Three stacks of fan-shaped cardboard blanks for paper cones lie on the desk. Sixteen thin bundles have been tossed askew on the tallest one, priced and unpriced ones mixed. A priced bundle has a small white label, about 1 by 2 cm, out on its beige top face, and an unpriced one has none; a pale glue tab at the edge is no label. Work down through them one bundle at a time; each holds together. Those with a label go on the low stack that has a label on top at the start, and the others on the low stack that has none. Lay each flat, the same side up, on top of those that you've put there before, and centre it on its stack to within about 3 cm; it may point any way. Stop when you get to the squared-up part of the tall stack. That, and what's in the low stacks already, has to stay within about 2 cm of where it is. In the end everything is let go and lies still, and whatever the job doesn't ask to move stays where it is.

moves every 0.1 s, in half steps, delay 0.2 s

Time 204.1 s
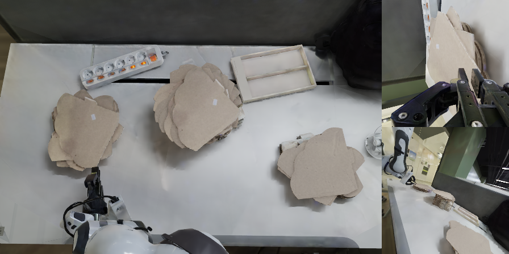C572 R427770301485542590506591459014e498642227

R583392511489518498500
R584398513489518498500
R587400512487518499500
R590400512487518499505
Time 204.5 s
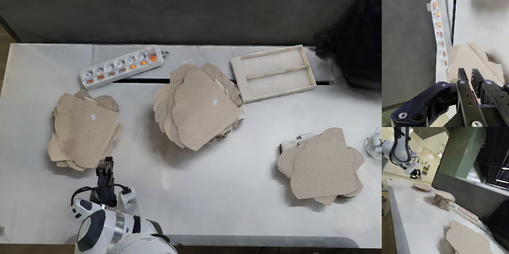C572 R444748305496548588501588452014e514626216

R591402511487518499505
R593404506487520499500
R594406505486520501500
R598408503486520501500
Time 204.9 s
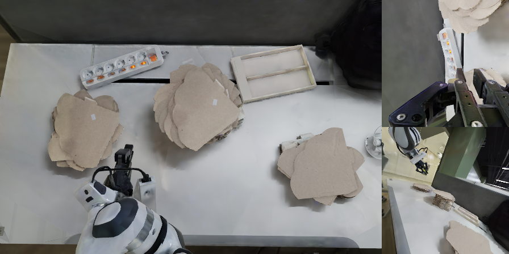C572 R462727308508555583494584446019e530617201

R599412502486520501500
R595420498486520501500
R589426495486518501500
R566448494490512502500
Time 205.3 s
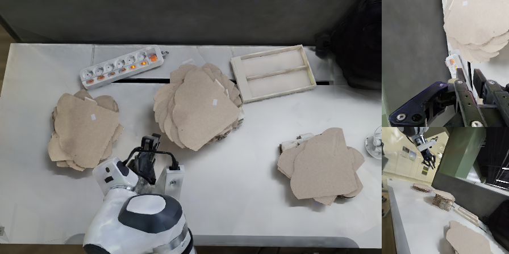C572 R482707310519562576484578440019e542615186

R546466493493508502500
R519490493
R505496497
hold
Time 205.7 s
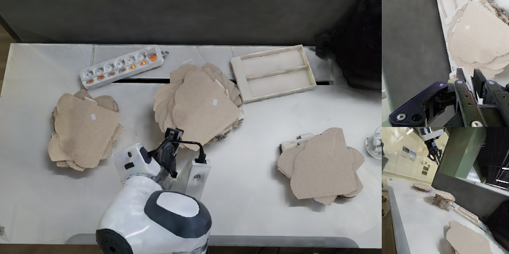C572 R495697309525567570477575437019e550615178

hold
hold
R505526497501498498500
R508552494505496497500
R515594492513492498500
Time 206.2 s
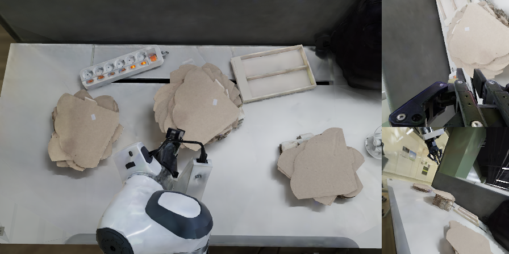C572 R495698309525567570478574437019e550615178

R519612493515488498500
R522628493520486496500
R522626496521488494500
R517628499525488495500
